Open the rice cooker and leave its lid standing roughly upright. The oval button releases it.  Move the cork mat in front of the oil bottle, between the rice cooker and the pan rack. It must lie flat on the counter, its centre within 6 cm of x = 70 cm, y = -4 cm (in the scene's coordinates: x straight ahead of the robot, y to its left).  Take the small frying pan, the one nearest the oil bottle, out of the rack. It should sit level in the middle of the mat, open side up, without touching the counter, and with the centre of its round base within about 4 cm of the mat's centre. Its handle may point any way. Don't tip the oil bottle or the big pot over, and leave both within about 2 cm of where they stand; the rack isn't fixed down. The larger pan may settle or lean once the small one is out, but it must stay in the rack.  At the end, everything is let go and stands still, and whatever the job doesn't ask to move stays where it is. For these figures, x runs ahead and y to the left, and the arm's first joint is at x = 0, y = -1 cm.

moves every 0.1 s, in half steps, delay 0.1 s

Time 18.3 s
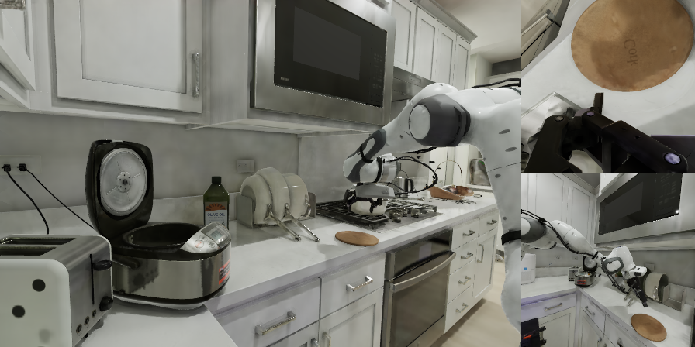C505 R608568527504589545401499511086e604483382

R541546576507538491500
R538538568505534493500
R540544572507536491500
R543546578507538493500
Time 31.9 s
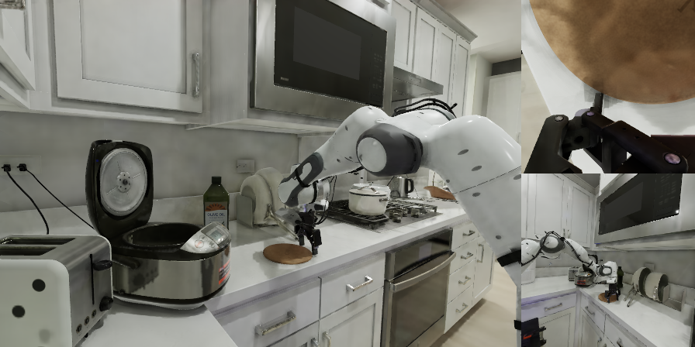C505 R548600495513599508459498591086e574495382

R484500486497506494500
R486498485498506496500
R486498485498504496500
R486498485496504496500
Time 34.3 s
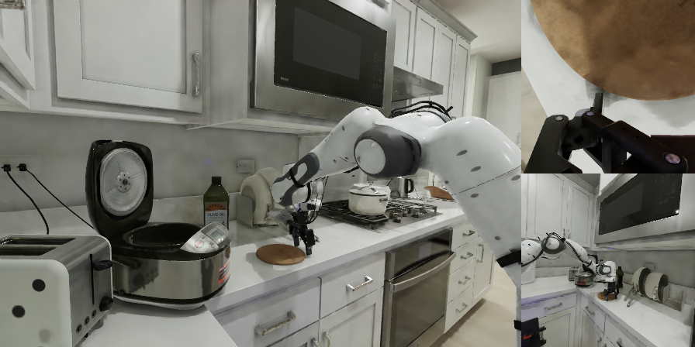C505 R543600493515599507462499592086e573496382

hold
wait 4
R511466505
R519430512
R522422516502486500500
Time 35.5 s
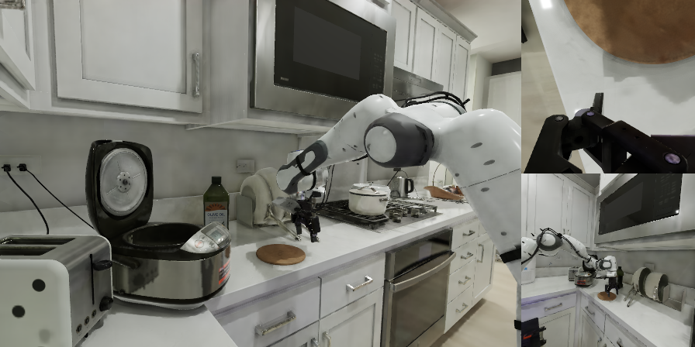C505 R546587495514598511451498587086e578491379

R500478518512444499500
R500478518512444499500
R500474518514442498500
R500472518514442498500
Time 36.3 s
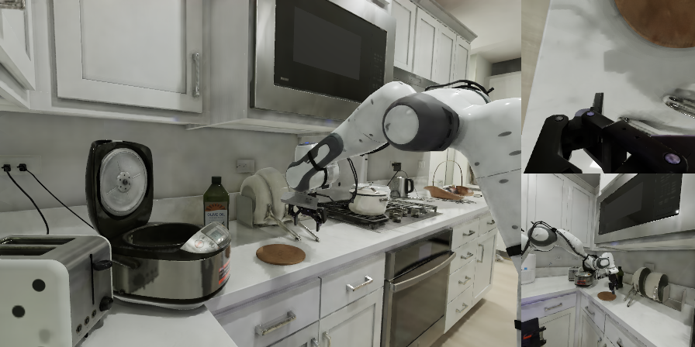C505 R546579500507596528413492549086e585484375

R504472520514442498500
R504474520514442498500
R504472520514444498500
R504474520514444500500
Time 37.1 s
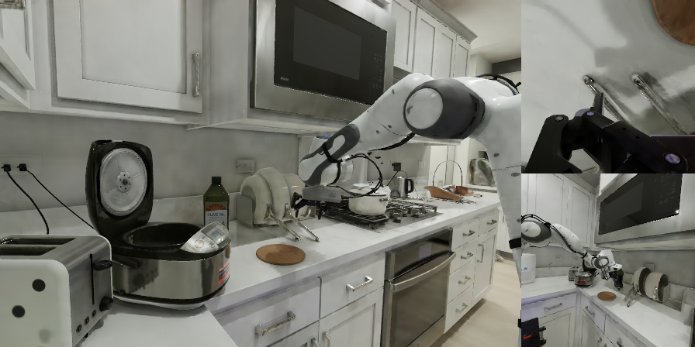C505 R547569505491592538400493494086e594480372

R501476524514446502500
R503476524514446502500
R505476524514446500500
R505476526514446500500
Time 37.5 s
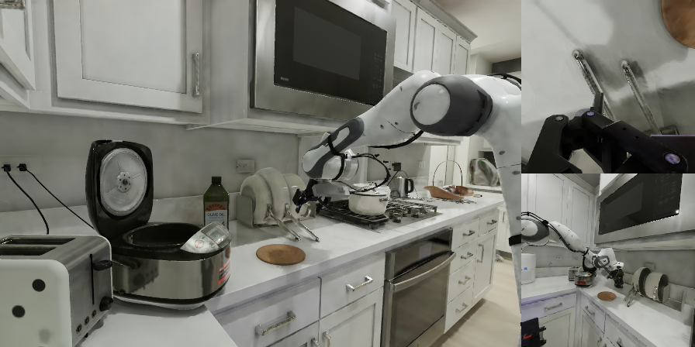C505 R547565507481590539406494467086e597479372

R503474528516446500500
R501474530514446500500
R502474532514446500500
R501484528510462501500
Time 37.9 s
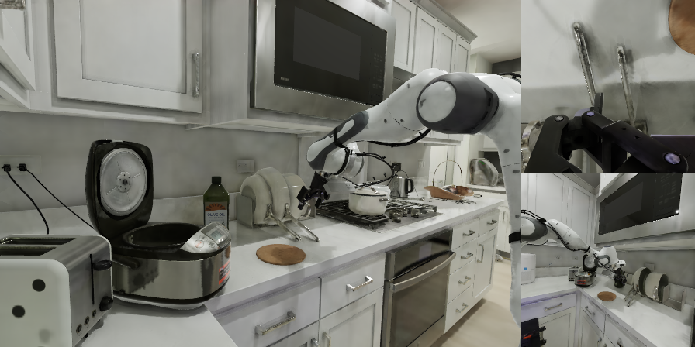C505 R547560508471588539418498443086e600478373

R501492524506478501500
R500502520502488502500
R498506516500494502500
R498506516
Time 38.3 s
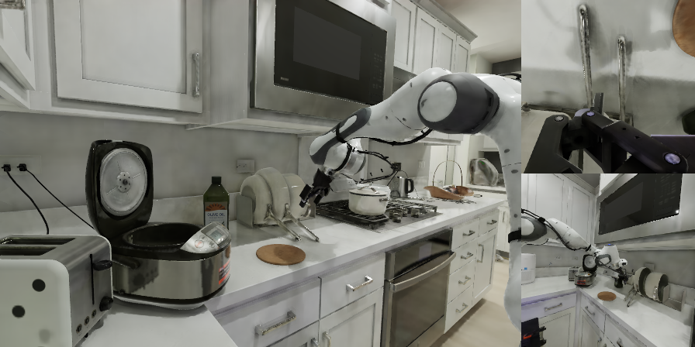C505 R547558509467587538426501433086e601478373

R500506518
R502508518
R502508516
R502508514
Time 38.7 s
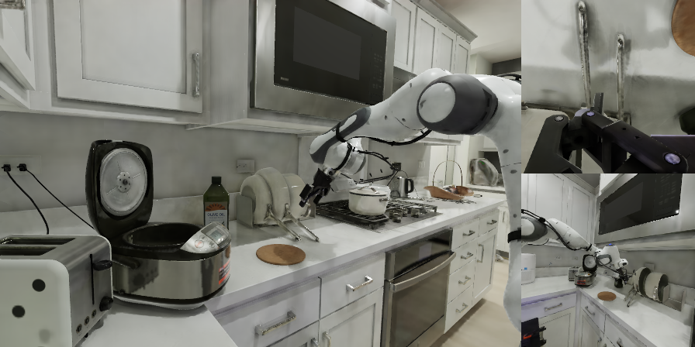C505 R547558510466586537427500432086e601479374

R499504508
R498502504
hold
hold
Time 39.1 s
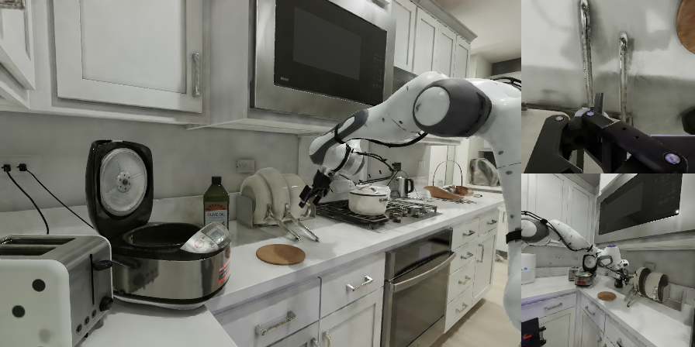C505 R547559512466586537427500432086e600480375

R502498496
R502498496
R500498496
R500498496
R500498496
R500498496
R500498496
R502498496
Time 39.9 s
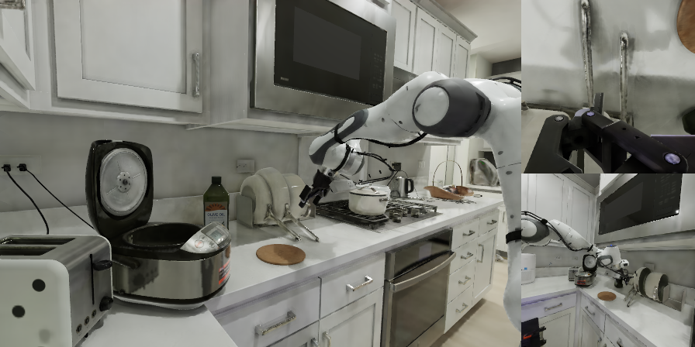C505 R547559512466586537427500432086e600480375

R502498496
R502498496
R502500496
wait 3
R482512518505500506460
R462522541511500511460
R446532560518500516460
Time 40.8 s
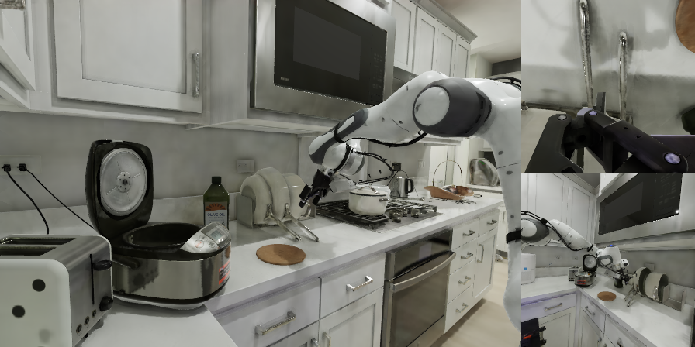C505 R546558512464586538426499432078e600480376

R437542580522500516460
R434546592524500515469
R437544602524500515479
R438542606524500517488
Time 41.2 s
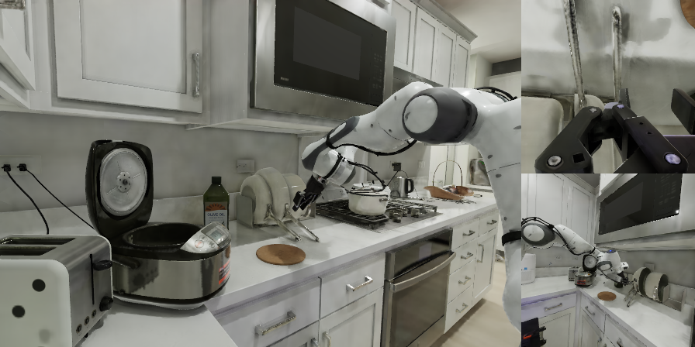C505 R538563518457579544427498432039e597484381

R438542608526500519500
R440542607526500519500
R441548605522502516500
R443552603515502510500
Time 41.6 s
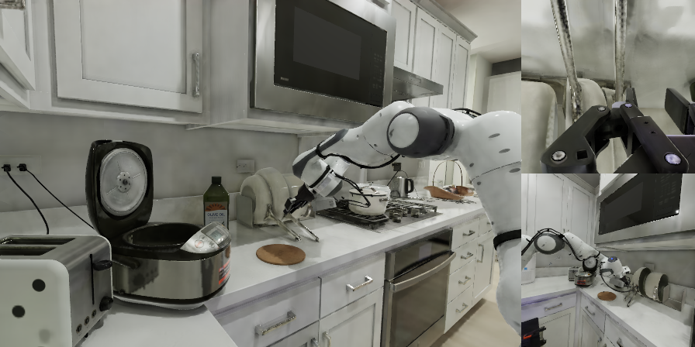C505 R528569528450571551427498431032e594492390

R461540585511502507500
R465540578511502505500
R468538572508504503500
R469536566508504501500
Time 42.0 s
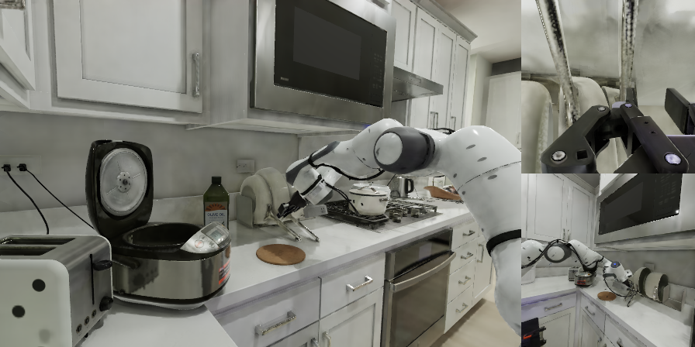C505 R522575536448568552428498431032e590502398

R471536560508504501500
R474536555506504499500
R482532550506504499500
R489526544504504500500
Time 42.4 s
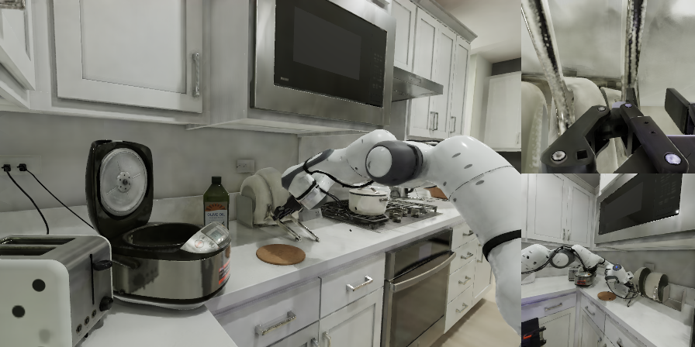C505 R518579541447566553428498431032e588508402

R492524539504504500500
R494530535
R491536531
R489542529
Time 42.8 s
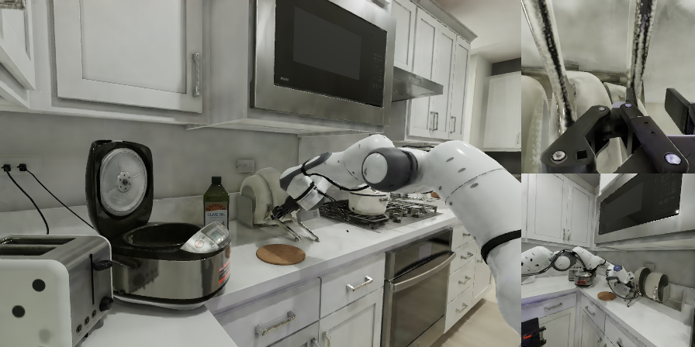C505 R516579544447565555428499431032e586513404

R487544528
R487542524
R490532521
R492522519
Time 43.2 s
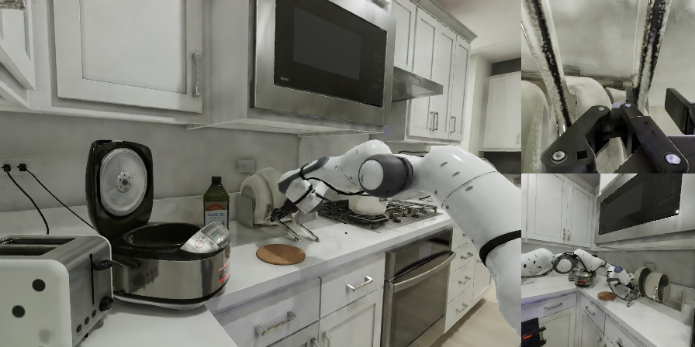C505 R515582546448565555428500431032e586516405

R494518515
R496516515
R497516512
R497514510
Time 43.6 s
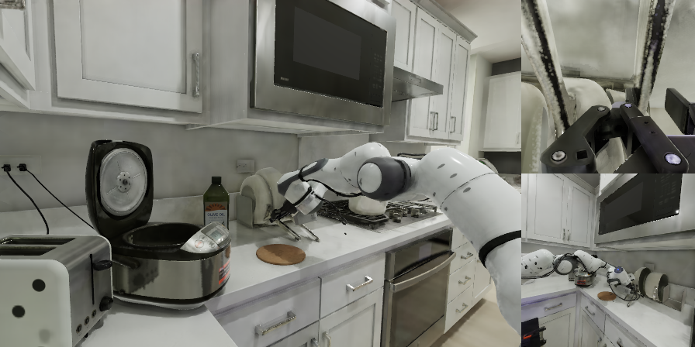C505 R515583547448565555427500431032e585517406

R499510508
R501506506
R502500504
R504496502
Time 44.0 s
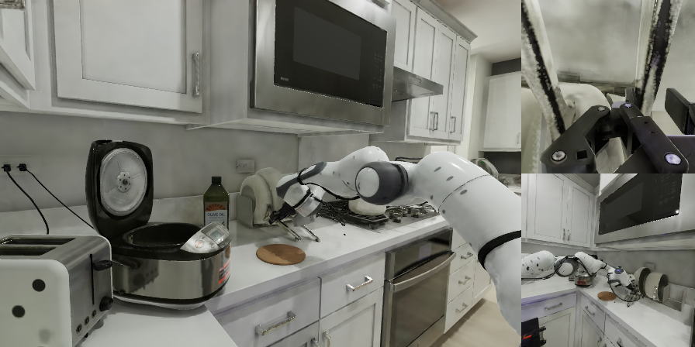C505 R514585548448566555427500432032e584520407

R504494502
R504496500
hold
hold
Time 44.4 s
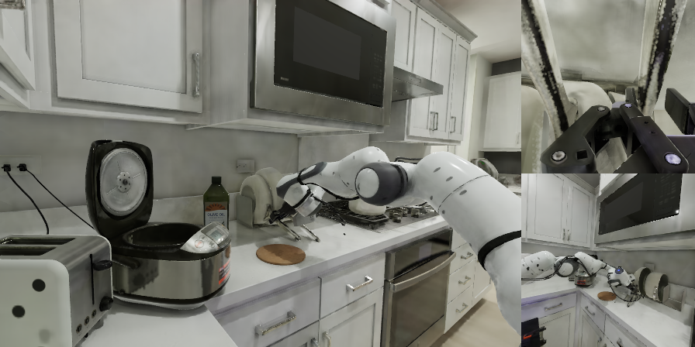C505 R514585548448565555427500432032e584520407

hold
R502500498500500500467
R502500498500500500467
R502500498500500500470
R497500494498500500480
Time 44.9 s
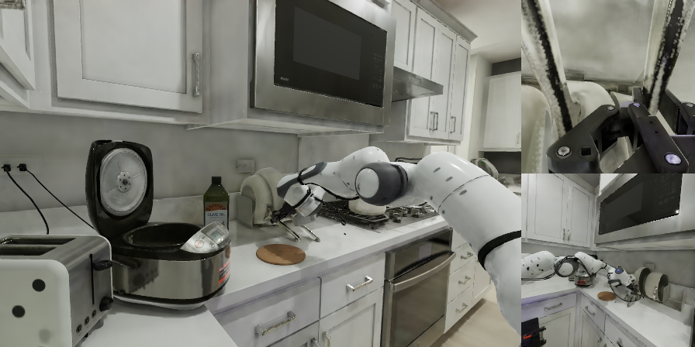C505 R515585549449565556426500432015e584520407

R491502491498500500488
R491502491498500500488
R491502491498500500488
R493500491
R493500491
R493502493
R493502493
R493502493
R493502493
R493502493
R493502493
R493502493
R493502493
R493502493
R493502493
R497470488
R502440484
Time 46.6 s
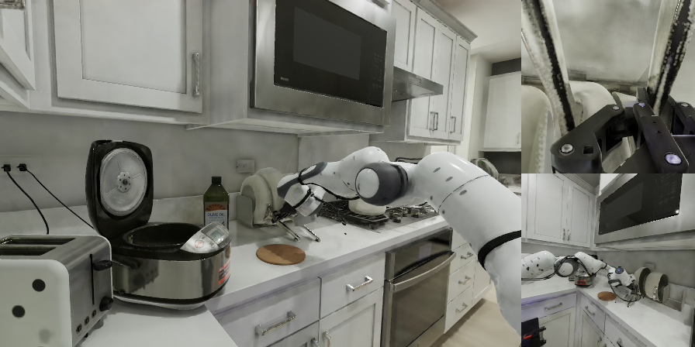C505 R515585549449565556426500432012e585520407

R506410481
R510384479
R514368478
R518366478
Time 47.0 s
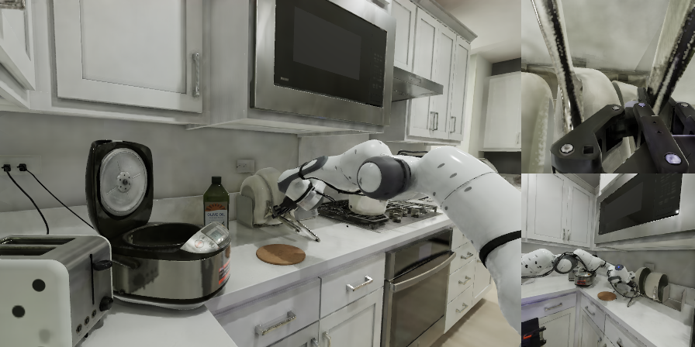C505 R516577547449566555426500432011e585515405

R527374469
R532382462
R546402444
R555418433498500498490
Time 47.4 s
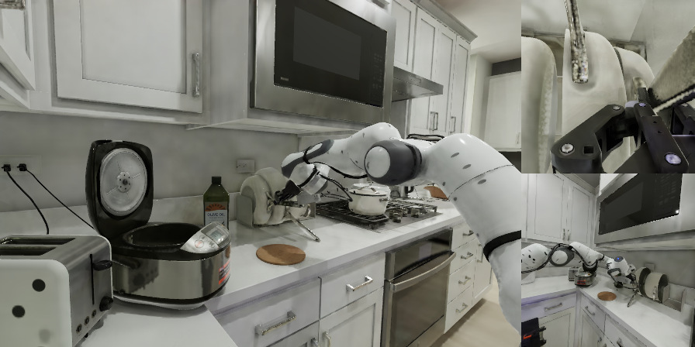C505 R518561544449566555427500432011e587505400

R553434436
R559436431498500498490
R564436424
R559438433
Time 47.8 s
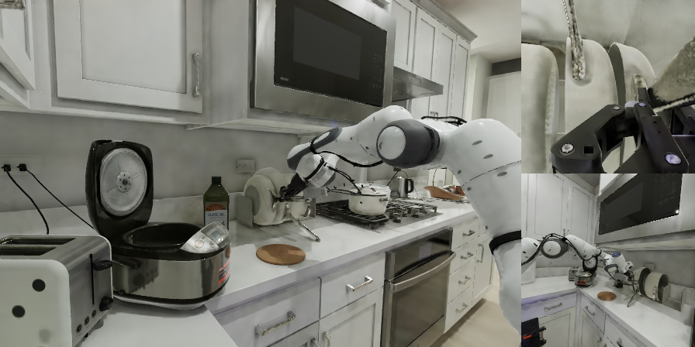C505 R523557535450569552427498432011e591495392

R563432431504500500490
R567426430
R560422443508500501490
R562410443506500499490
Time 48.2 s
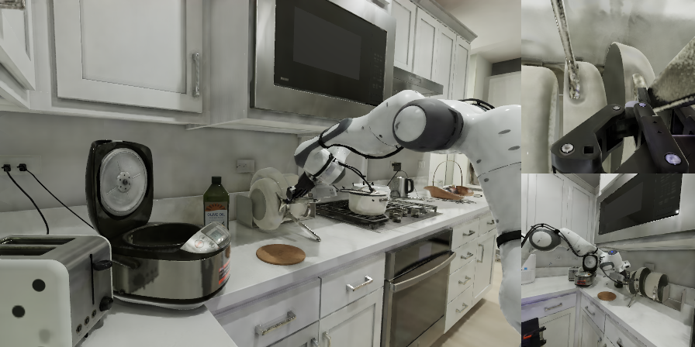C505 R530557524452573549427497432011e595487384

R564400442504500498490
R557402451504500498490
R557396449502502496490
R559394449502504496490
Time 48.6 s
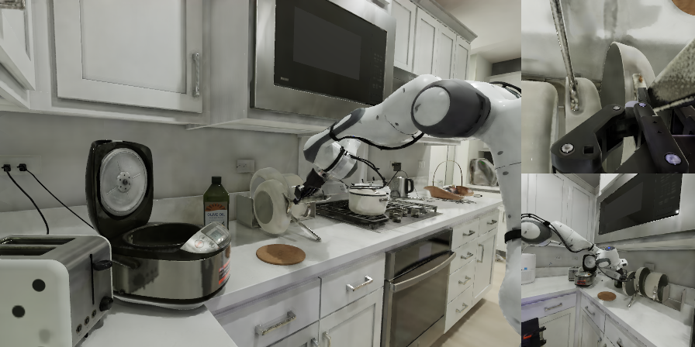C505 R537554513454577543428496431011e600480376

R554396462504506498490
R560394461504508498490
R564394459502508498490
R557398469504508498490
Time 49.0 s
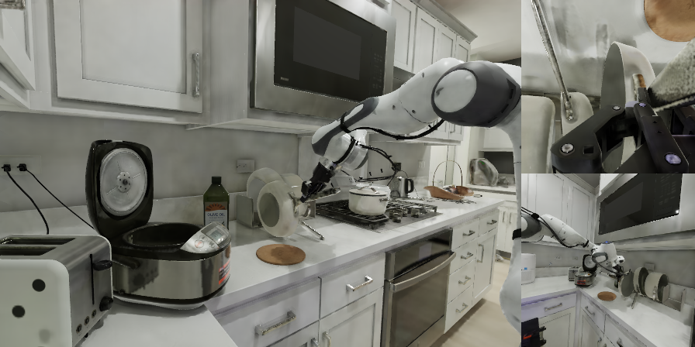C505 R544550501459584536428495430011e605475366

R546398461507506495490
R537400452511504491490
R523408469515504494490
R510414467527500489490
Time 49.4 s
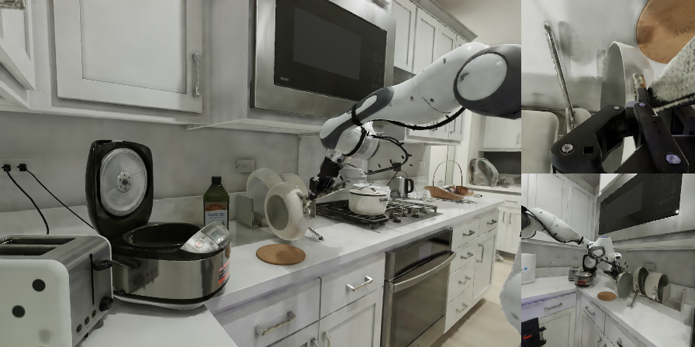C505 R550547493465588533428497431011e608472359

R501418470540498483490
R490422465550494478490
R475422459556492478490
R469424453558490477490
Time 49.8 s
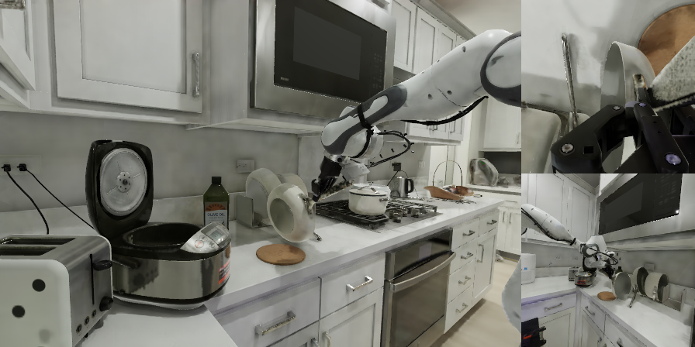C505 R551546484477589540431514429011e611470350

R469426453558488477490
R473430457560488477490
R478434462558486477490
R480442468558488477490
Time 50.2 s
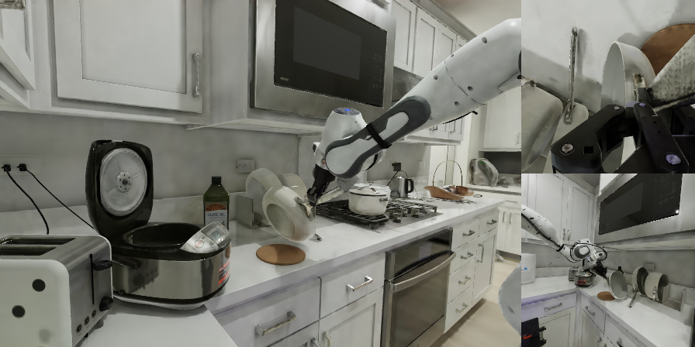C505 R546548472492581558442543431011e613469339

R481446472558488477490
R481454474556490478490
R481460474554490476490
R481464478554490476490
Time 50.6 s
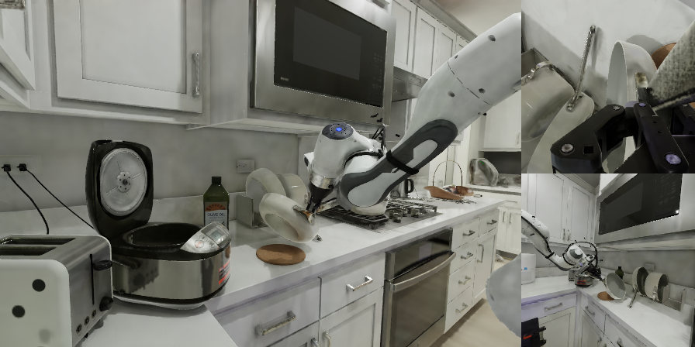C505 R545553465502570571454564438011e610469332

R482466480553490474490
R486470481553492474490
R488470483555496472490
R488470485555496470490
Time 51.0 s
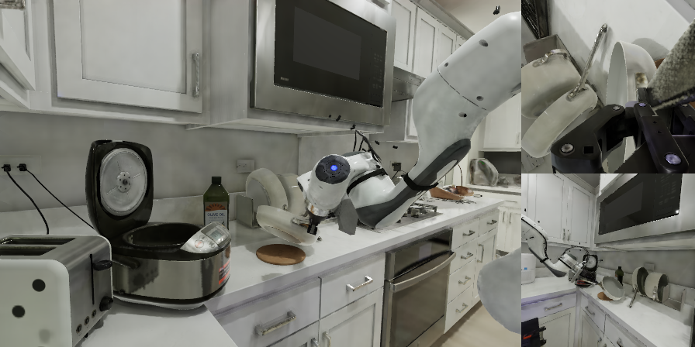C505 R545562458508554583470581450011e604470328

R485470488557496469490
R481472488555496470490
R477480491555496472487
R474482499550496476487
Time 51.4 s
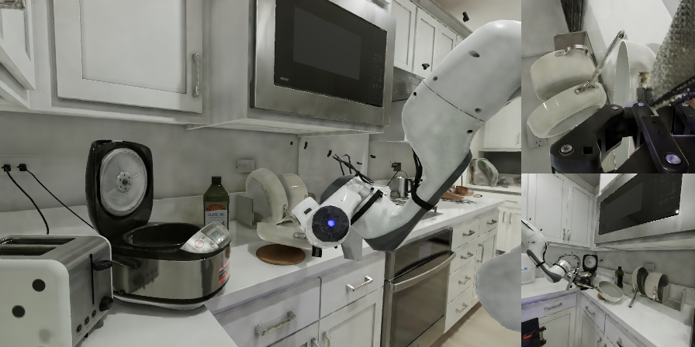C505 R546569451514534593490594468013e600471328

R471484507541498485487
R470482516531498492490
R470480523524500499490
R473474527519502504490
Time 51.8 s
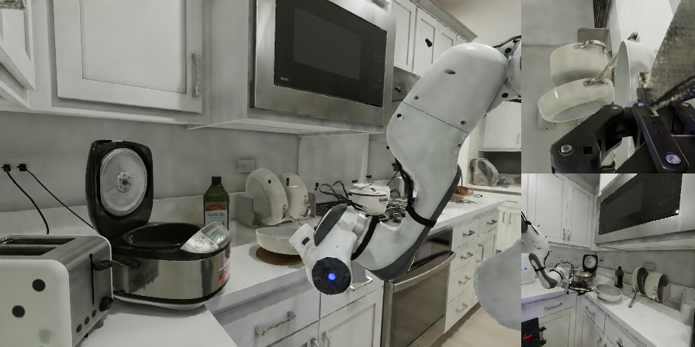C505 R546575447515518597503598481013e598471337

R477470529517502506490
R477468529515502506490
R477470529513502507490
R477472529511502507490
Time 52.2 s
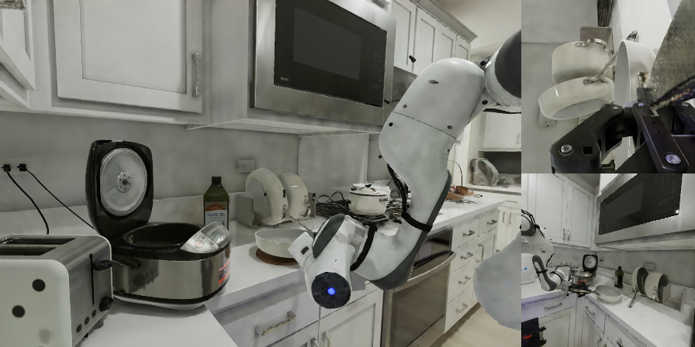C505 R546578447514515598503599484013e598471347

R477476527511502507490
R477474527509504507490
R477470527509504507490
R477468527509504505490
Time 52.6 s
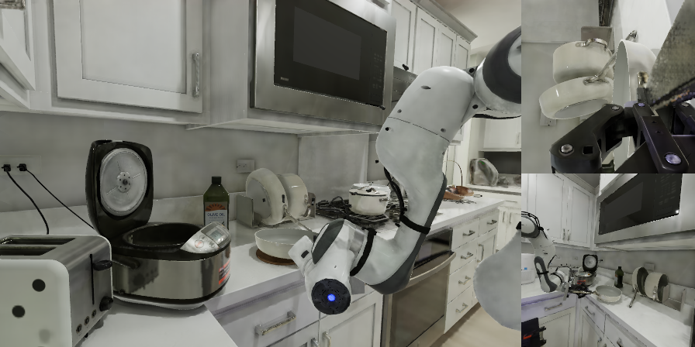C505 R546580447514514598503599485012e599472352

R479466525509502505490
R481464524507502505490
R480464522507502505490
R482464522506502503490
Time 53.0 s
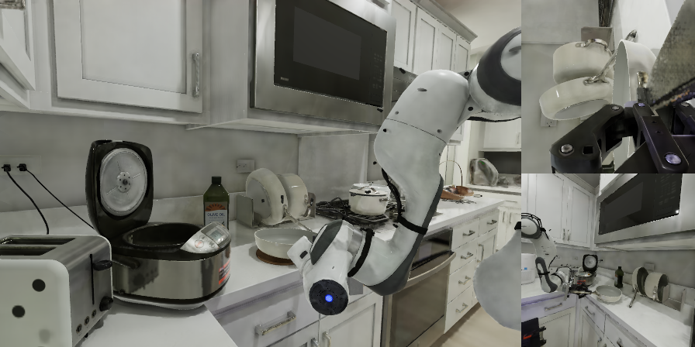C505 R545580448515514598502599486012e599472354

R486466518506502503490
R491472513506500499490
R497480506506500497490
R502486502
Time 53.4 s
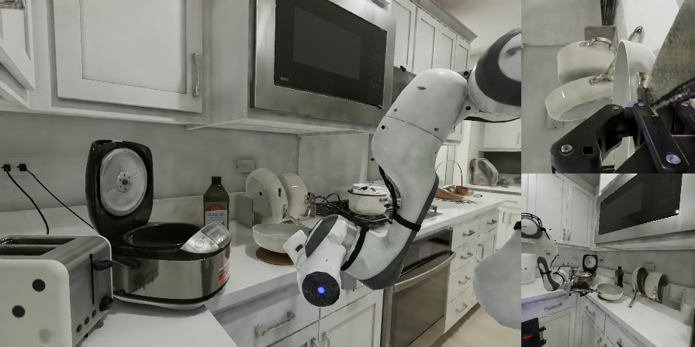C505 R542577450515513598499599487012e599472355

R504490498
R504494498
R504496498
R504496498
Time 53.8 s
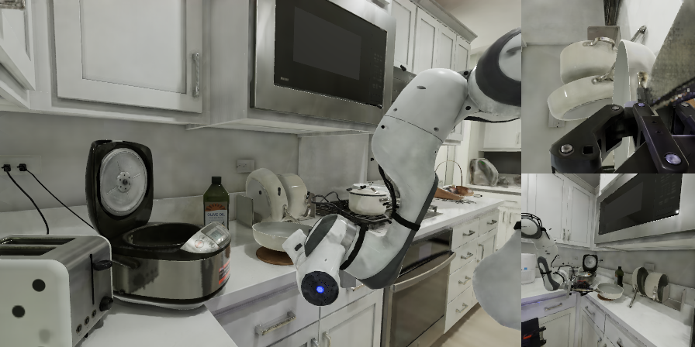C505 R542576451515512598500599488012e599472355

R504498498
R504498498
R504498496
hold
hold
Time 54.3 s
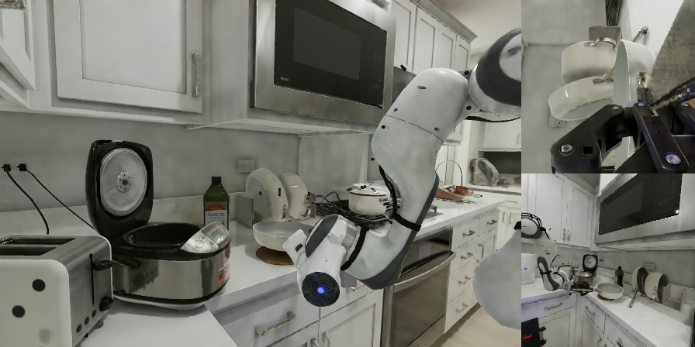C505 R543575451515511598501599489012e599472354

hold
hold
hold
hold
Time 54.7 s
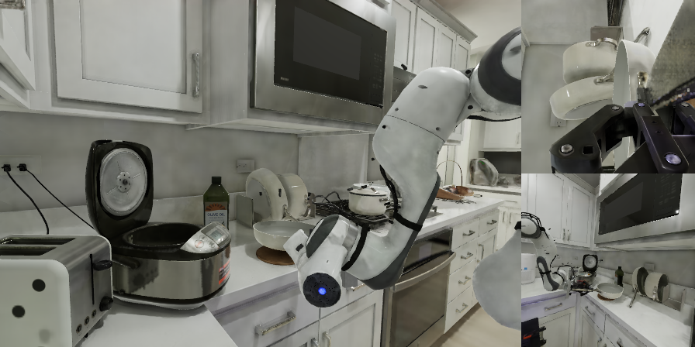C505 R543575450515510598501599489012e599472354

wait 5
R491514491
R484524480
R484524482
R483530478
R486534481
